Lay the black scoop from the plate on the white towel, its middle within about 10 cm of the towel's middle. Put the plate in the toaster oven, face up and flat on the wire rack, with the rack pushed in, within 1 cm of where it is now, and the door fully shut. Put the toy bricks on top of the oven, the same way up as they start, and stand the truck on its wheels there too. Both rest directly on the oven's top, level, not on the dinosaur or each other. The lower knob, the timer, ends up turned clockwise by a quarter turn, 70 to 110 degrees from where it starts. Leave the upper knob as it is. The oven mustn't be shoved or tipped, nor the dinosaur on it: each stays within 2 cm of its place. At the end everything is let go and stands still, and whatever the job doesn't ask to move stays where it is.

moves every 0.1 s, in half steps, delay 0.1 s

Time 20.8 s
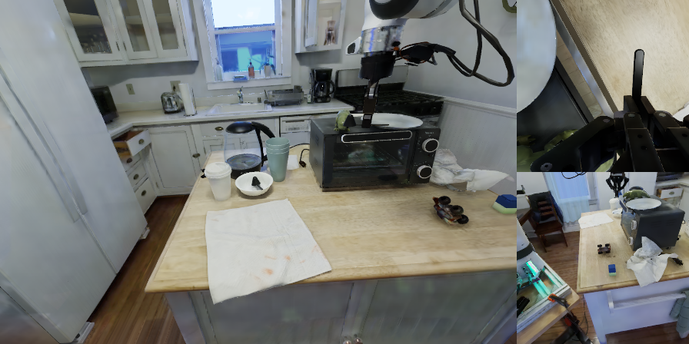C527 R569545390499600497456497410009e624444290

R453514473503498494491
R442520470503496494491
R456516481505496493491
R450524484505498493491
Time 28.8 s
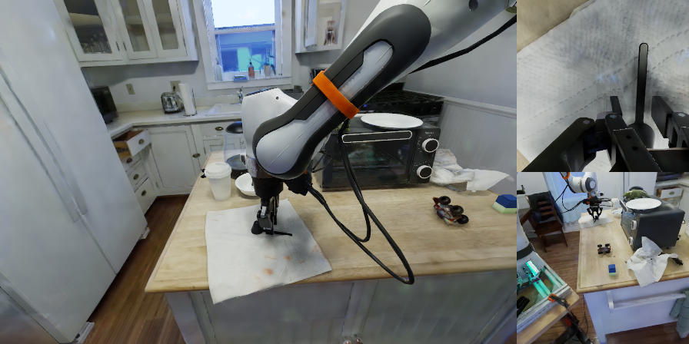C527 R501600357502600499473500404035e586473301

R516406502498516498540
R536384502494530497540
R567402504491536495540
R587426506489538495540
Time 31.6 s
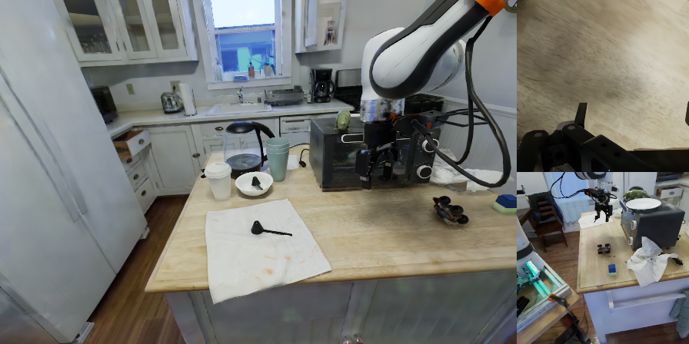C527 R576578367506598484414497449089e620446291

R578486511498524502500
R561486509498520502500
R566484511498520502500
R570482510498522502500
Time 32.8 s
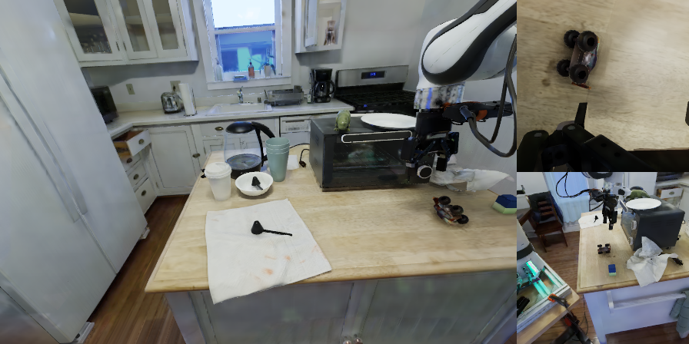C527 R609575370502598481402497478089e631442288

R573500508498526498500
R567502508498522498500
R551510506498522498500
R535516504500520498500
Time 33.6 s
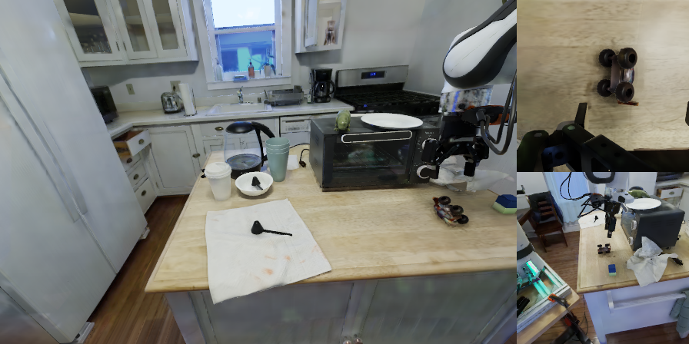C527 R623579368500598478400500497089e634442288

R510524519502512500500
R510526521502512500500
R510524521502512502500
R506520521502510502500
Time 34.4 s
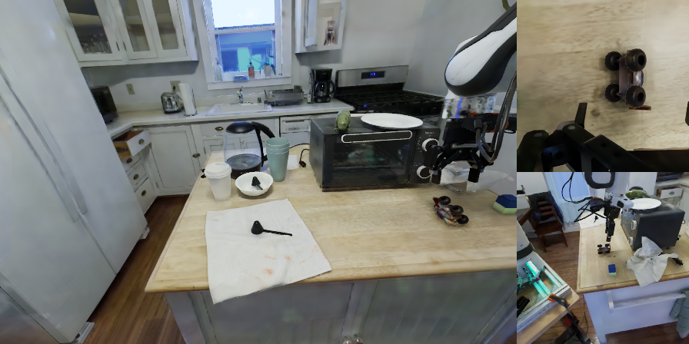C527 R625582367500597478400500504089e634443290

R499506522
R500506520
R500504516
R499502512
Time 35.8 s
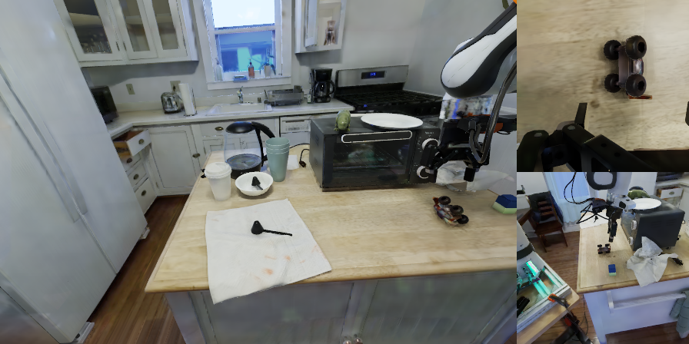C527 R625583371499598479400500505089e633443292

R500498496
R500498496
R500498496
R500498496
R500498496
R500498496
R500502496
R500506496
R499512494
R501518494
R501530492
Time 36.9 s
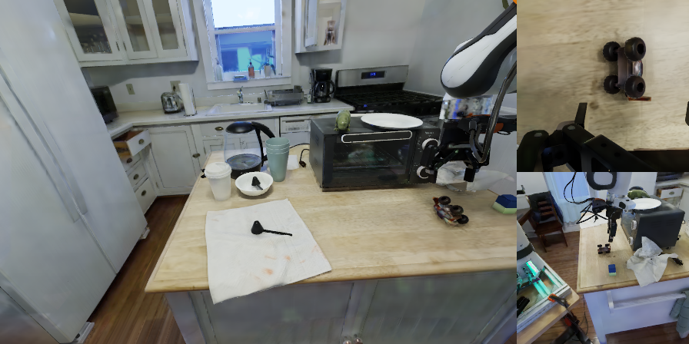C527 R625584370499598479400500505089e633443292

R501542492
R501552494
R502558498
R502560498
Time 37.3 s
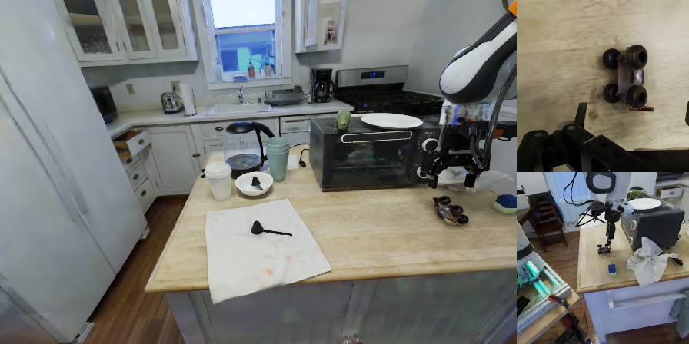C527 R625588368498597477400499505089e632444294

R502558500
R504544502
R504540504
R504534504
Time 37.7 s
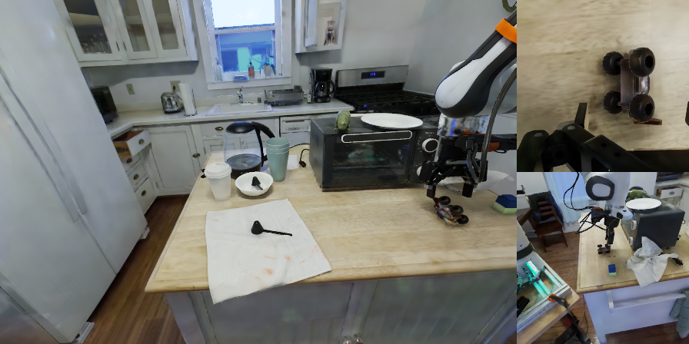C527 R625594366498597477400500505089e630446297

R502534504
R502528504
R502528504
R502528504
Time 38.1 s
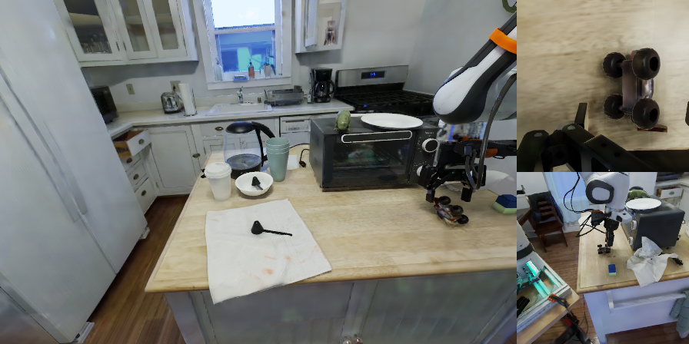C527 R624597366498597477400499505089e629447299

R502526504
R504526504
R504524504
R505520506
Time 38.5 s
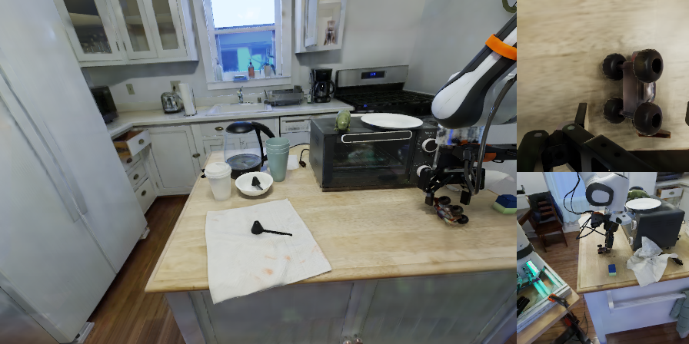C527 R624599365498597477400499505089e629448300

R505516506
R503514508
R503512508
R503512508
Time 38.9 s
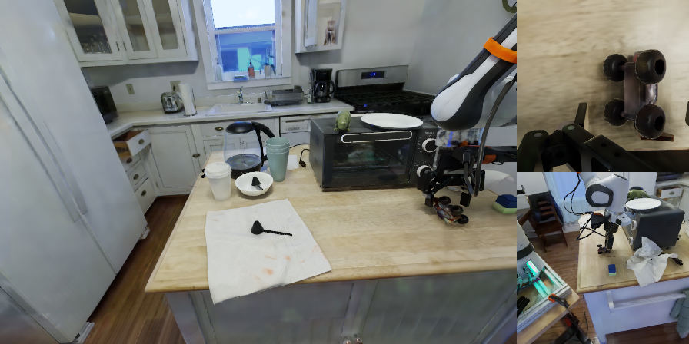C527 R625600366498597477400499505089e628448301

R502510504
R502508502502500500460
R502504500500500500460
R500500502500500500460
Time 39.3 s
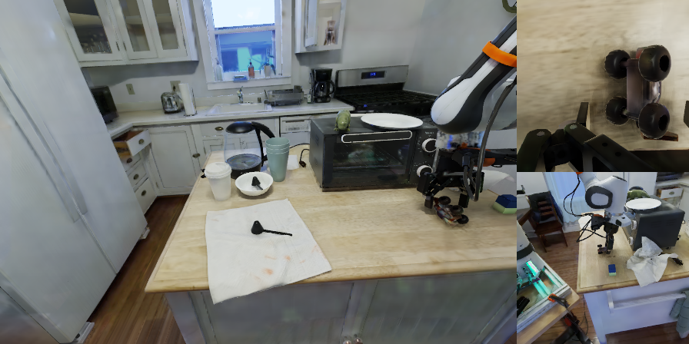C527 R625601366499598479400500505077e628449302

R500498502500500500460
R500498502500500500460
R500498502500500500460
R500498500500500500460
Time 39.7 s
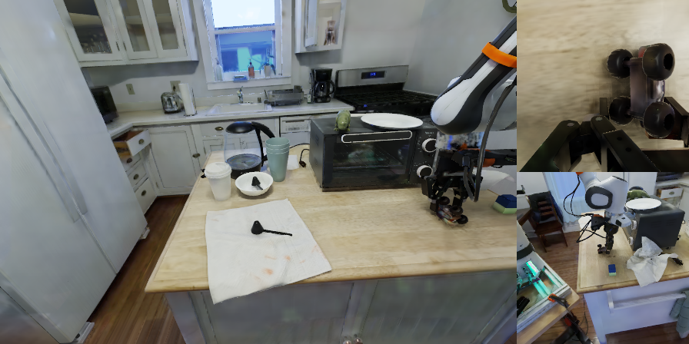C527 R625601366499598479400500505054e628449302

R500498500500500500460
R500498500500500500460
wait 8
R500472500500502500490
R502444498500504500490
R524434479500512500490
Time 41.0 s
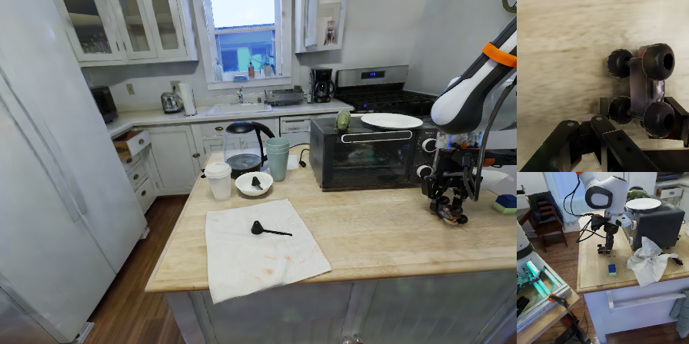C527 R625600367498598480400499505054e629448300

R547430456498520498490
R562440441498522498490
R563468432496522496490
R555492433496520496490
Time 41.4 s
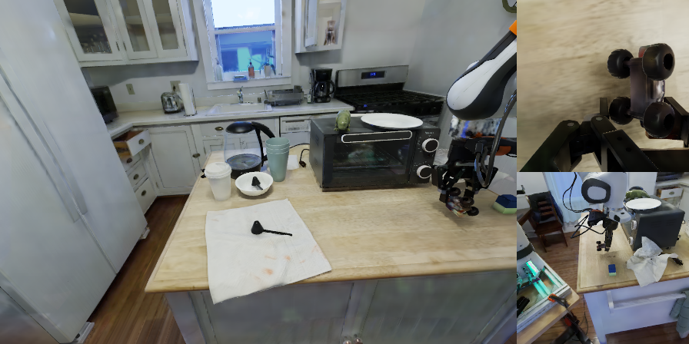C527 R631593363496598481401498513054e633444294

R543508441496518496490
R531512456498514496490
R521518473500512496490
R514520484500510496490
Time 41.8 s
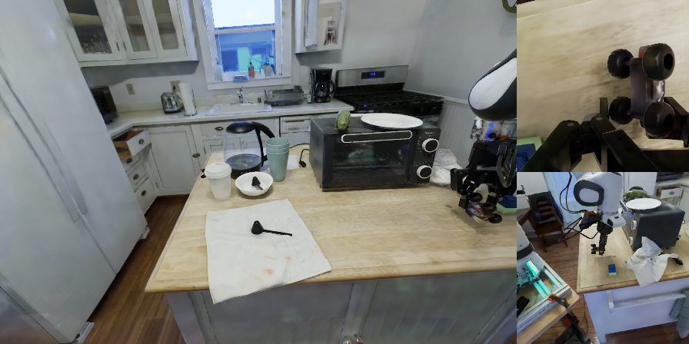C527 R636595357494598479402498519054e636443291

R509516489502510496490
R505520493500508496490
R504524496500508498490
R504520498500506498490
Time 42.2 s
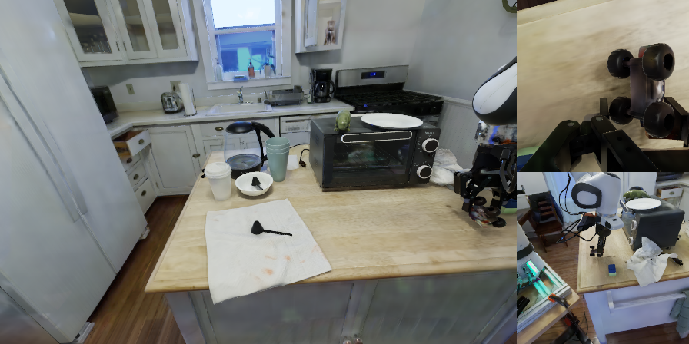C527 R637596356494598479402499521054e636443292

R504522500
R502522500
R502520500
R500520500
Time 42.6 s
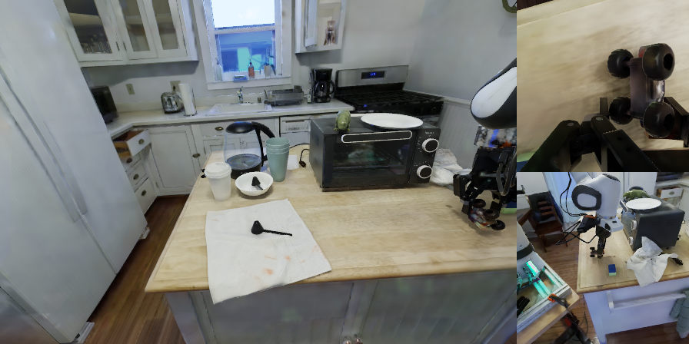C527 R638598356494598479403499523054e635444293

R500518500
R498518500
R500514500
R500512500
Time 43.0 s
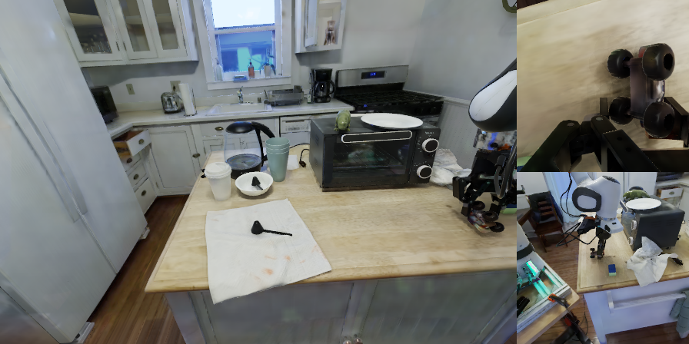C527 R637599355494598479403499523054e635444294

R500510500
R500508502
R500508502500500500534
R500508500500500500534
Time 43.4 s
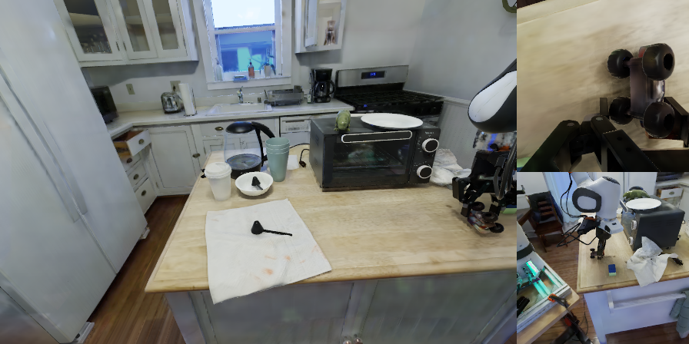C527 R637600355494598479403499523054e635444295

R500506500500500498534
R500504500500500498527
R500502502500500500519
R500500502500500500510
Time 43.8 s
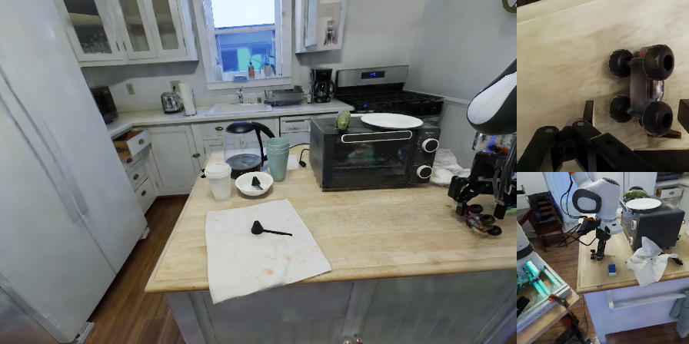C527 R637601355495598479403500523087e634445296

hold
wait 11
R500472504
R503442510
R512400519502498500477
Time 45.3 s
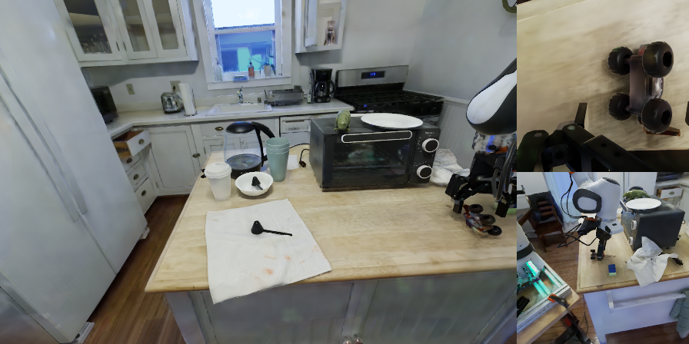C527 R637600357495598480403499523089e635444294

R525364523506496499477
R559356525510492497479
R587362522514490498489
R604398514514490496500
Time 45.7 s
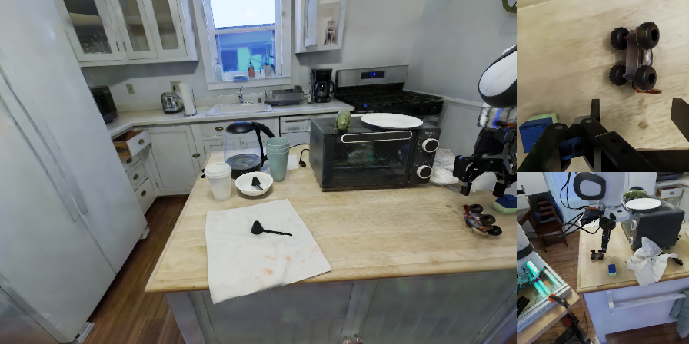C527 R643583364496599485402498518065e640441285

R606432508512488497500
R595458501510486497500
R570476498506488495500
R556496500506488495500
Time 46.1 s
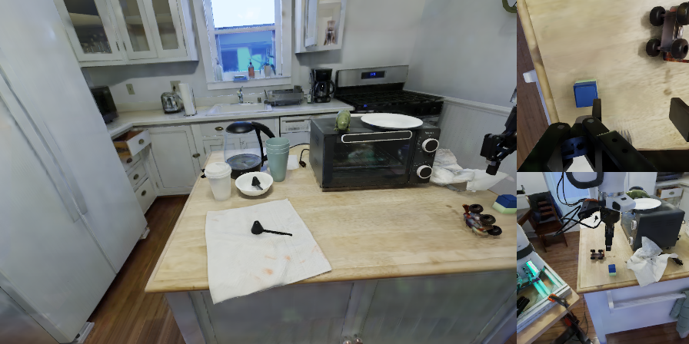C527 R657575366496600491401497514066e645439278

R544508501507488495500
R538518502507488495500
R536524500507488495500
R530524497506490495500
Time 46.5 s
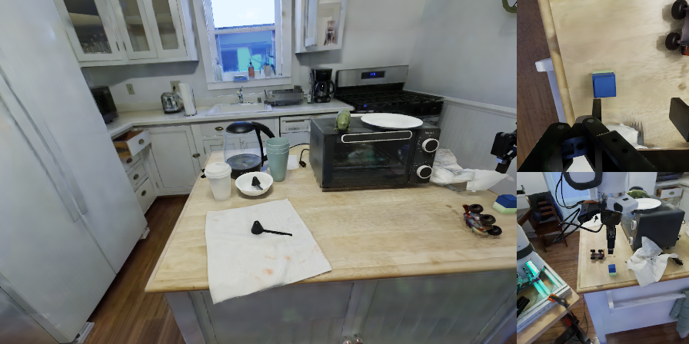C527 R662575367497600494401498510066e646439278

R526522497504492496500
R522520497504494496500
R522518497506494495500
R522518497506494497500
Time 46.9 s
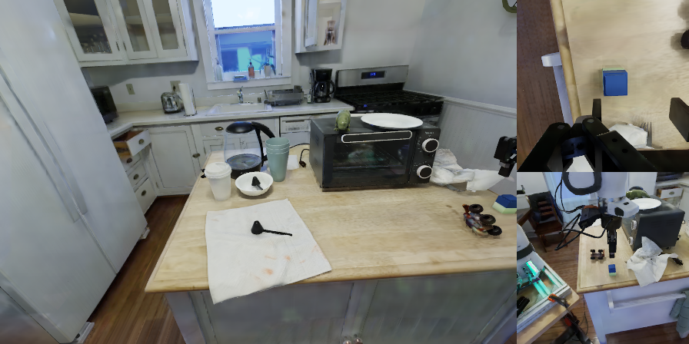C527 R665578368499600496400499507066e646439280

R517516494504494498500
R513512492
R507508493
R504506496
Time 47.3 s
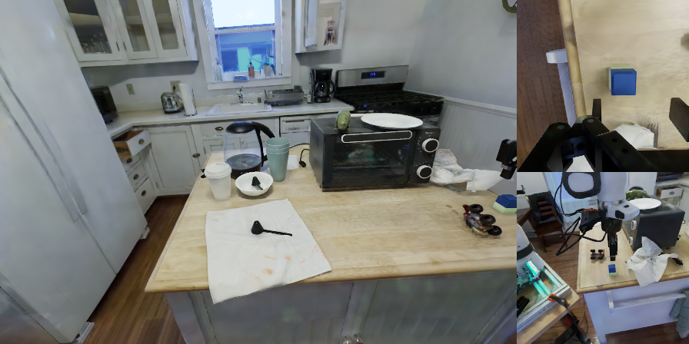C527 R667579368499600497400500505066e646440281

R504504496
R504504496
R503504494
R501502494
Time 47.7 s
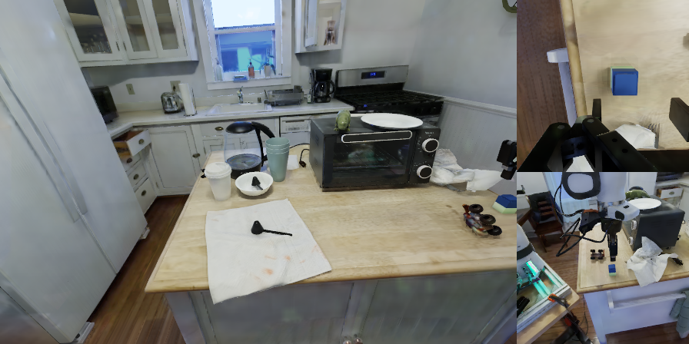C527 R668580368500600497400500505066e646440281

hold
hold
R498496500
R498496500
